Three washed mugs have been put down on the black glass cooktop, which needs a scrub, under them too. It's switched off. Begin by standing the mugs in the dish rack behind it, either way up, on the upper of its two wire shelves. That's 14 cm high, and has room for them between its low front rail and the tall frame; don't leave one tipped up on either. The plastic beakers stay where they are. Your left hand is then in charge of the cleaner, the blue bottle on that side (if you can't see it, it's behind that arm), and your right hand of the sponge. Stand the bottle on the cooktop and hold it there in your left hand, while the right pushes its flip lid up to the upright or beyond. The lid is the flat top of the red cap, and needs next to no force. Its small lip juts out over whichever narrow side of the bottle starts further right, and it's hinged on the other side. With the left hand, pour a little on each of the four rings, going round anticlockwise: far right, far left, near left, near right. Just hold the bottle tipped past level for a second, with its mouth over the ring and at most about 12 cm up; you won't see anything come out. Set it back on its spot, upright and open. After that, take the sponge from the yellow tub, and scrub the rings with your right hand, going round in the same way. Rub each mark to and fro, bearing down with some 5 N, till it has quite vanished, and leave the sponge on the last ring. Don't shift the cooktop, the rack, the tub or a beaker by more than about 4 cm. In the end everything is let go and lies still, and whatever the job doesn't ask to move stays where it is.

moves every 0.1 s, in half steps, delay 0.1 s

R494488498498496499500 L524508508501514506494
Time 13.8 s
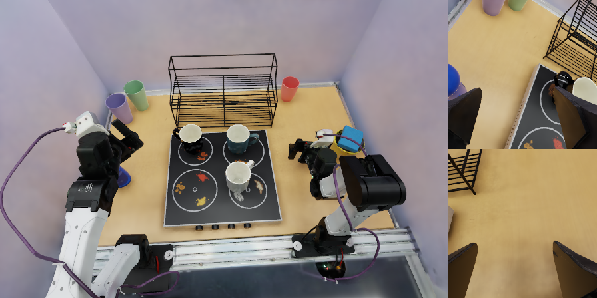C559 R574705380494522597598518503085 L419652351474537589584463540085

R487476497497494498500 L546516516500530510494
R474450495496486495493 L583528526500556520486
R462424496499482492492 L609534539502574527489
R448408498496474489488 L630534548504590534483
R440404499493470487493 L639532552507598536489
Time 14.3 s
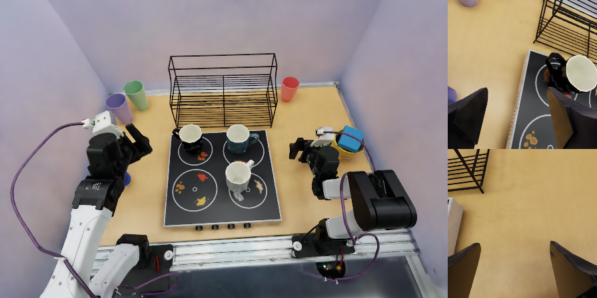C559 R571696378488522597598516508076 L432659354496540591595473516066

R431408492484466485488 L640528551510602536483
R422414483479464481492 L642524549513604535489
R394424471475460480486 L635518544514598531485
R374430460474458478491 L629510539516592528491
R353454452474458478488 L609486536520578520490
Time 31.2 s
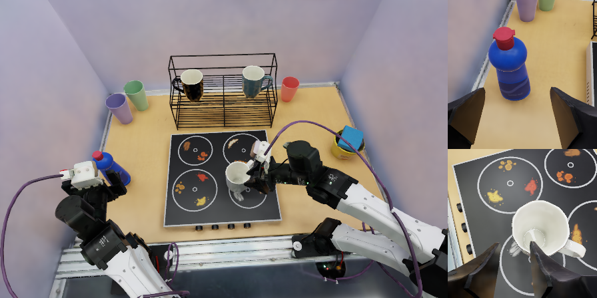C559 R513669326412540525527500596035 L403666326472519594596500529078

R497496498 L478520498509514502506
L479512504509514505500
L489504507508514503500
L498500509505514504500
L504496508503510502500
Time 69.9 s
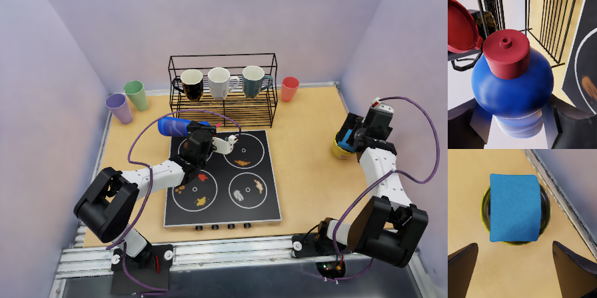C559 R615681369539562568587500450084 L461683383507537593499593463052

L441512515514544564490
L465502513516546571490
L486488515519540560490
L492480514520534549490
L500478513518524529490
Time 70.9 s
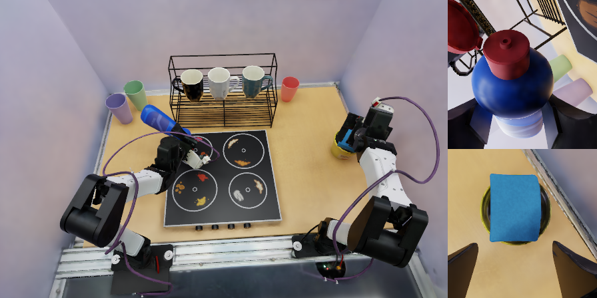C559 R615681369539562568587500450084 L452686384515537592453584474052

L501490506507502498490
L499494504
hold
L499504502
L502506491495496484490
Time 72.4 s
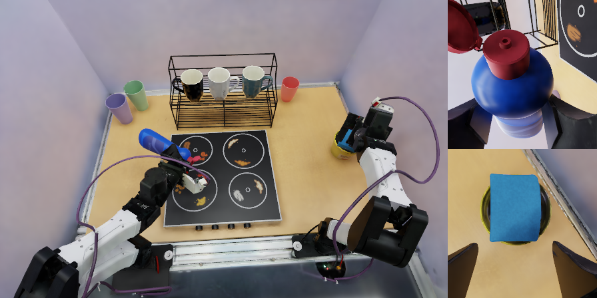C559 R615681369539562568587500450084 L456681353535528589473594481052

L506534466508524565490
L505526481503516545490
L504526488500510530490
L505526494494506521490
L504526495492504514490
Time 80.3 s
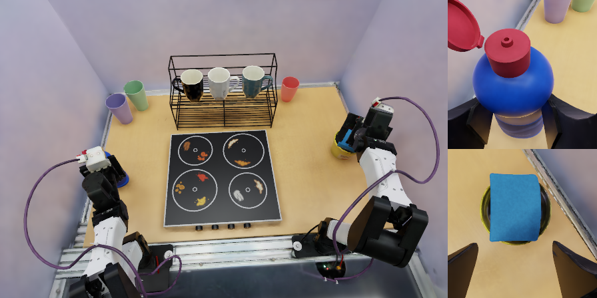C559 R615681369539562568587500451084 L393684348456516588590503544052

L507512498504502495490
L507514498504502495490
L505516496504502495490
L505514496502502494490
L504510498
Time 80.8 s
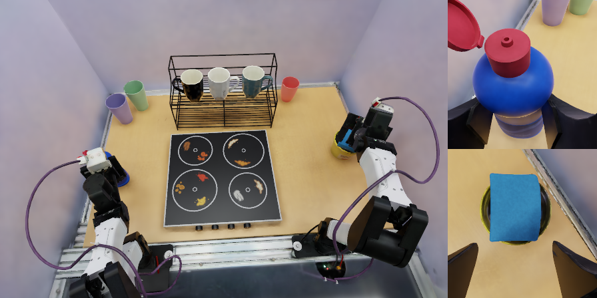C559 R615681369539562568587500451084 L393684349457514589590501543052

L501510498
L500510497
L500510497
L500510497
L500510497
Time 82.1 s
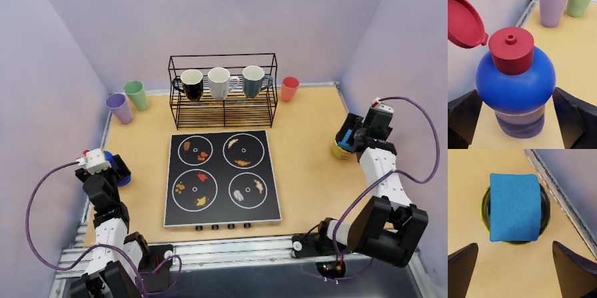C559 R615681369539562568587500451084 L393684349457514589590499543083

L501508498
L501508498
L501508498
L505504486
L512502474
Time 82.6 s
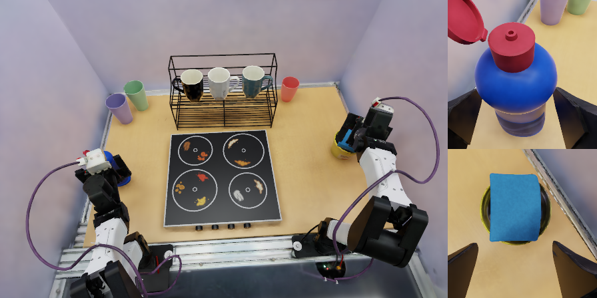C559 R615681369539562568587500451084 L393685348457516589590500544083

L523500454
L530502442
R509512517 L533506434
R519524535 L535514431488502496500
R528538552 L539510427479502491500
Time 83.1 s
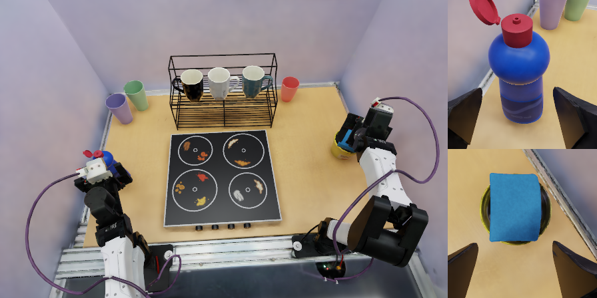C559 R616683370539563567587500451084 L398679338456507590590500544083

R535538563 L541502421474502488500
R536524561511502496500 L541478418473502486500
R534512557515502494500 L543458415474500488500
R531504552516500492500 L538464425476500489500
R526504545515500494500 L533476434477500490500
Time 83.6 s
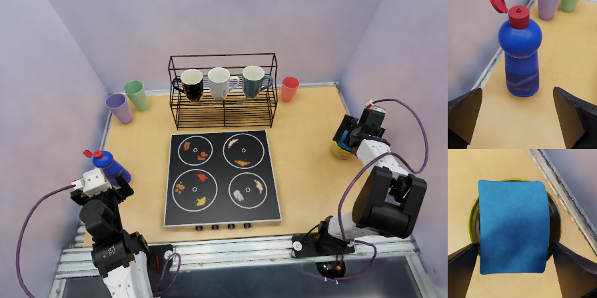C559 R620695378538565565587500450084 L406670324459517590591500542083

R521500534512500494500 L517496455483498492500
R516494522509500495500 L506504469489496494500
R511488516508500496500 L502502484495496496500
R510486510506500495500 L503492490
R508488509505500496500 L501484493
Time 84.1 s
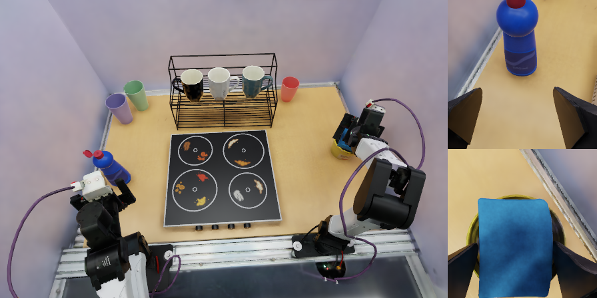C559 R621695380538564567587500450084 L408673320459526587590501543083

R508490509505500496500 L499480494
R507490508 L498478496507498501500
R506492505 L500482497
R505496504 L501490498
L502496501
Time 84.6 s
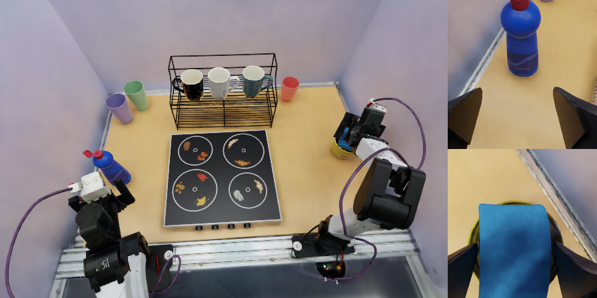C559 R622694381539562568586500450084 L407670319457524587590500544083

hold
hold
L503500502
hold
hold
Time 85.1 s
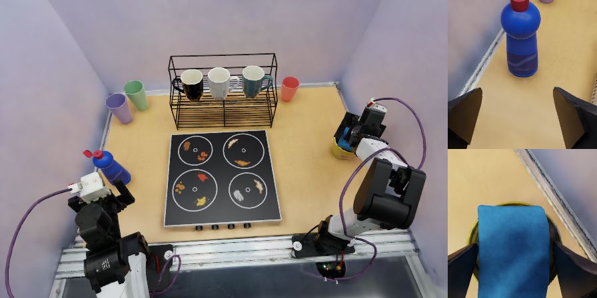C559 R622694381539562568587500450084 L407670319457524587590500544083

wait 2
R500500500500500500495
R500502500500500500495
R500502500500500500460
R500500500500500500460
R500500500500500500460
R500500500500500500460
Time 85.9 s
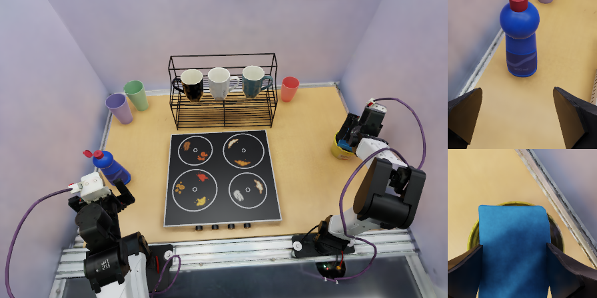C559 R622694381539562569587501450066 L408670319458524587590500544083

R500500500500500500460
R500500500500500500460
R498474496
R496448495
R453434486500486500490
R409422480501472498490
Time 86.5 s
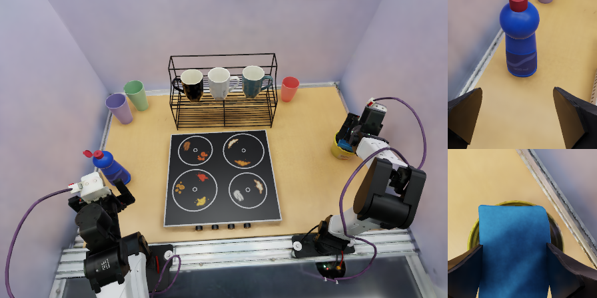C559 R622693381538563568587500450066 L408670319458524587590500544083

R358434471504456498490
R324458470503444500490
R313494461496440502490
R316522451489440501490
R318532450487440500490
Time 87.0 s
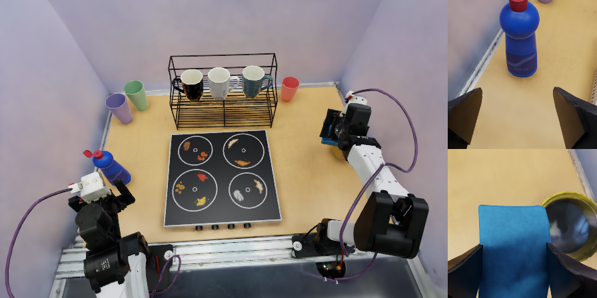C559 R588682378512559580599500485065 L408670319458524587590500544083

R323528451490442500490
R326532454493442499490
R330536455496444499490
R333542454497444500490
R334542460500444500490
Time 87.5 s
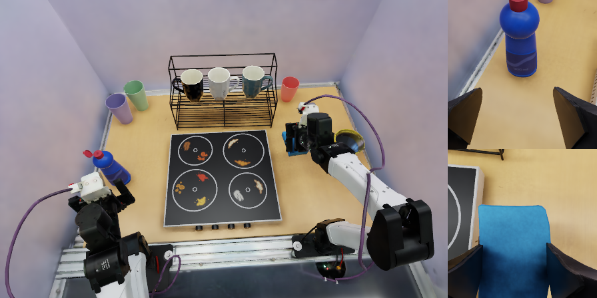C559 R556687371483562577598500522065 L408670319458524587590499544083

R335542468502446501490
R332544471502446501490
R346540474502450501490
R356530477503452502490
R383512488506462505490
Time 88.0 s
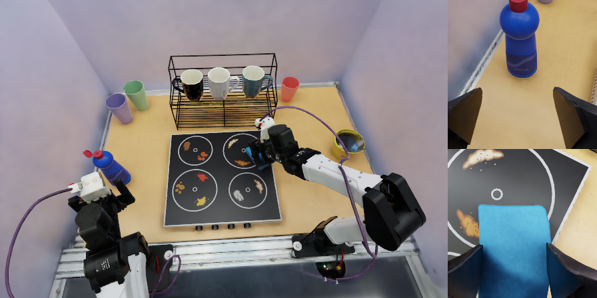C559 R526699363459566563584500554065 L408670319458524587590499544083

R398492497509468507490
R431474507511480509490
R454468510511488509490
R474470508509494507490
R481474505506496505490
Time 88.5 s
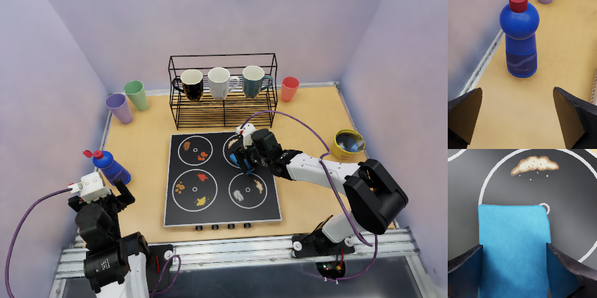C559 R515701363451564559577500564065 L408670319458524587590499544083

R482478504506496505490
R483478502506496505490
R485480503504496505490
R490484503
R493488502
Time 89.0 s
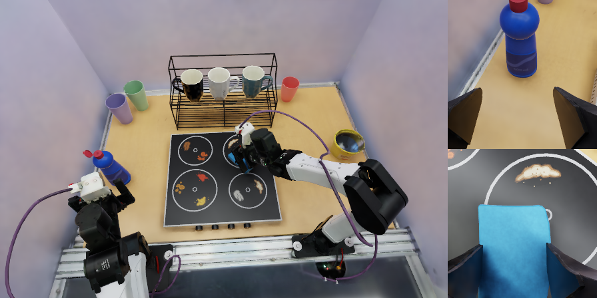C559 R513699363449562559576500565065 L408670319458524587590499544083

R500496500
R501500498
hold
R494526508
R487552517
R512594494485502486490
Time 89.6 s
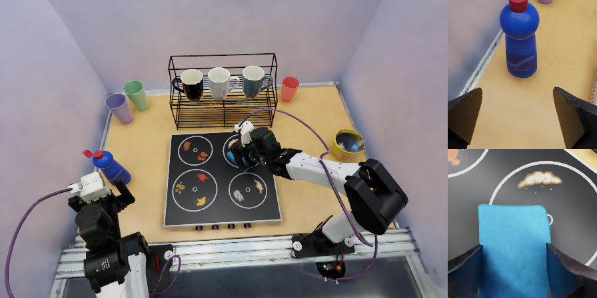C559 R512698364447560560575500566065 L408670319458524587590499544083

R544632463468502473490
R521606430470496477490
R489578410473492486490
R479574400473492486490
R471574394470490490490
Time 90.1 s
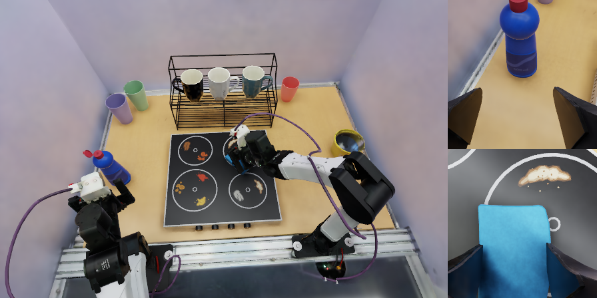C559 R509705363450563559575498566065 L408670319458524587590499544083

R523578437472498484490
R589580496480510474490
R618578523481516473490
R628578531485518471490
R630578528486520466490
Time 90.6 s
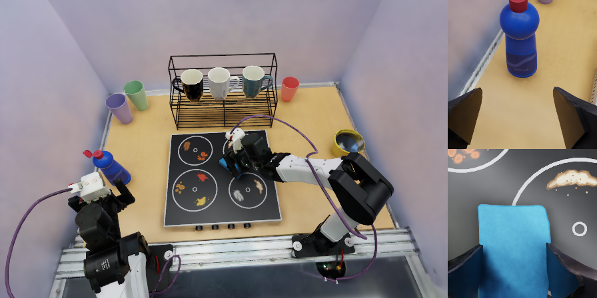C559 R508705363445563555572503569065 L408670319458523587590499544083

R621578517486518466490
R602576503483514469490
R589576493481510473490
R523570454478500483490
R460566418473490492490
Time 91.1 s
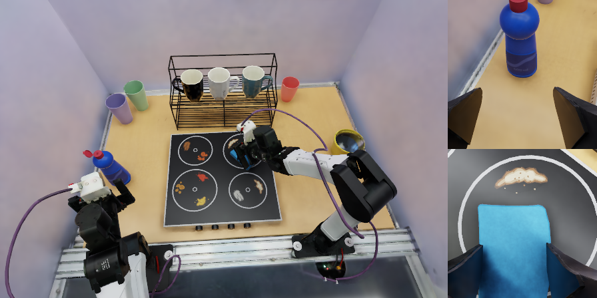C559 R516705370449563559576500565065 L408670319458523587590499544083

R443564413475490493490
R438560417474490495490
R508584408464496485490
R586604405459506471490
R616604393459508468490
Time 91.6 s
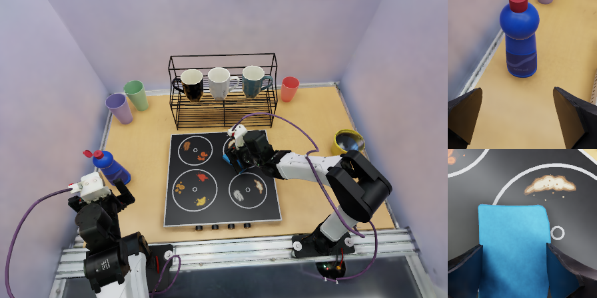C559 R509705365448562559574498568065 L408670319458523587590499544083

R628604377459506468490
R589586415467506474490
R545568459476504482490
R520562488479504484490
R506554502483504487490
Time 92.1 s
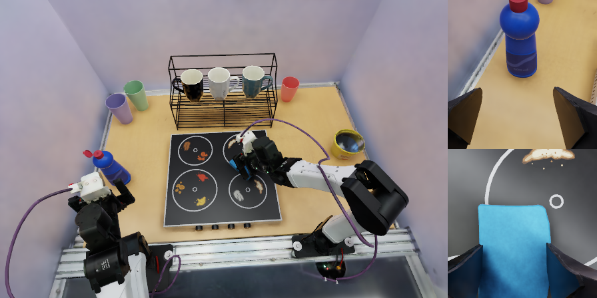C559 R515706359448563558574499567065 L408670319458523587590499544083

R497546513486504489490
R490544523489504491490
R490546523491504493490
R491548521489504491490
R493526522494504495490
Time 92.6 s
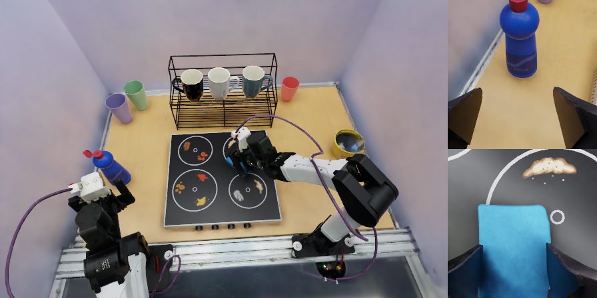C559 R510705364449564557574499567065 L408670319458524587590499544083

R493502525497504498490
R489474544500504503490
R483444565504504505490
R480454591502504504490
R480480601
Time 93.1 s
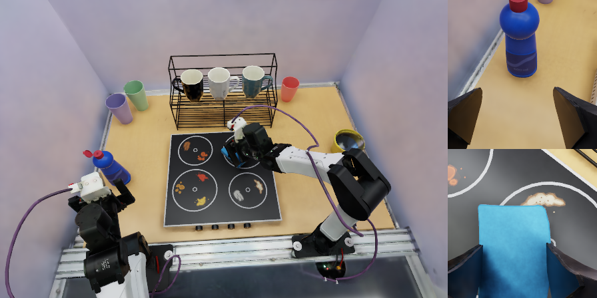C559 R505695374446558561575500566065 L408670319458524587590499544083

R490520581493502492490
R500544556489500489490
R506542522487498490490
R508528506491498493490
R510520500492500494490
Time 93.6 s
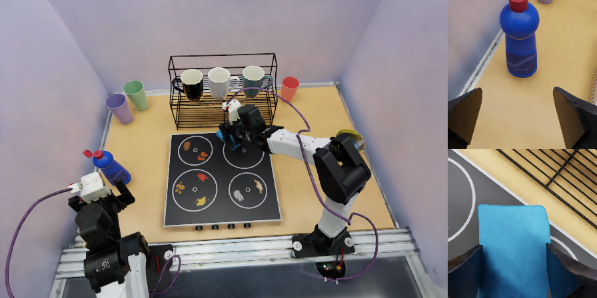C559 R502695386447558561575500566065 L408670319458524587590499544083

R511522499494500495490
R511520499494502495490
R510520500494502495490
R510520500494502495490
R507516501495502496490
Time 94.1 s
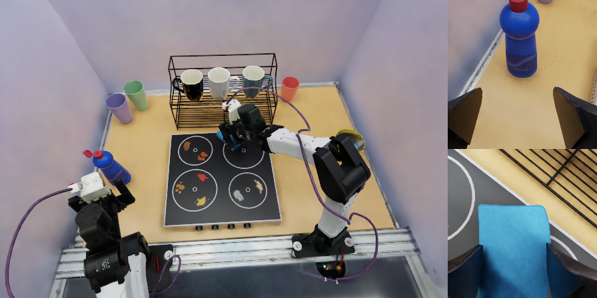C559 R503696386447560560575500566065 L408670319458524587590499544083

R506510499
hold
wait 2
R493524509
R485550519
R503598490486502489490
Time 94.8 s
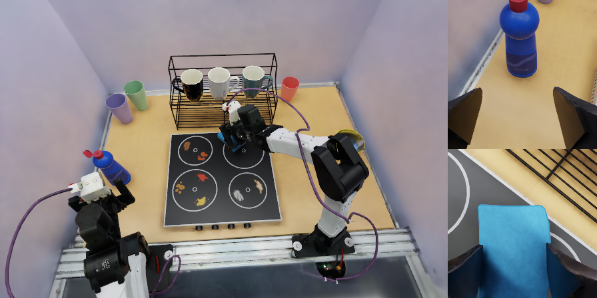C559 R503700387449562559576500566065 L408670319458524587590499544083

R521630456470502477490
R555592482479506478490
R588582510483510477490
R598580518483510477490
R606580526486512476490
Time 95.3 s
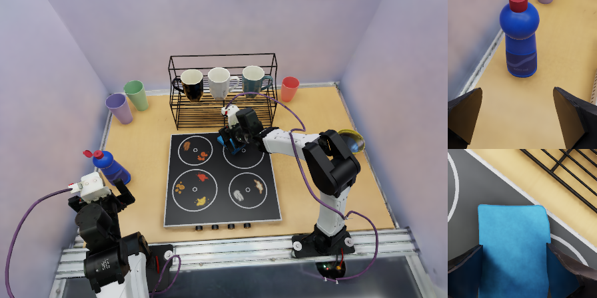C559 R503706387447564555574503568065 L408670319458524587590499544083

R559582485482508478490
R511586443476504479490
R494586427476504479490
R481586414475502480490
R475584408472500484490
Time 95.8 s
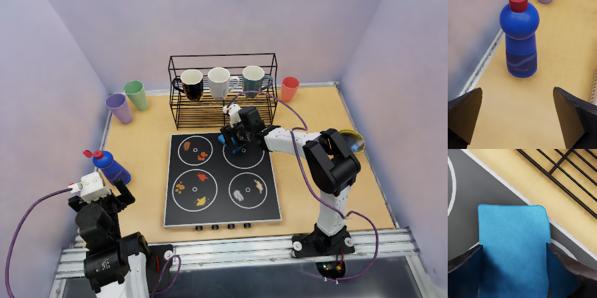C559 R503706388449564557575500566065 L408670319458524587590499544083

R466584397469496488490
R461584394467494490490
R456584387466490491490
R500576444475496490490
R546570500483502487490
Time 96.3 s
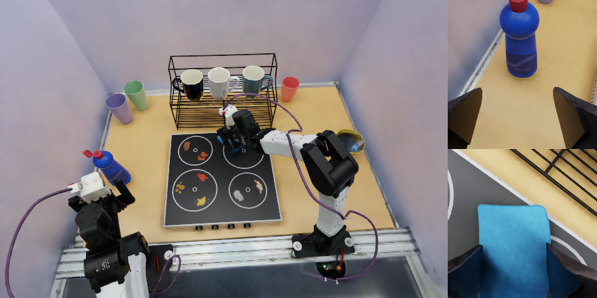C559 R502706388455564562579496562065 L408670319458524587590499544083

R550570514483500489490
R552566525484502488490
R555586464473498482490
R562606407464496475490
R581608386465498473490
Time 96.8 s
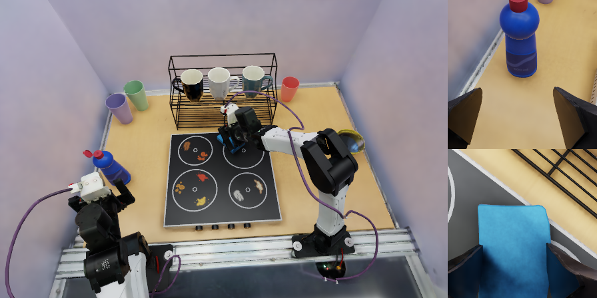C559 R503706388449563558576501565065 L408670319458524587590499544083

R598608366464500472490
R571592398468500476490
R539580434472500481490
R513576467475500483490
R501566483478500486490
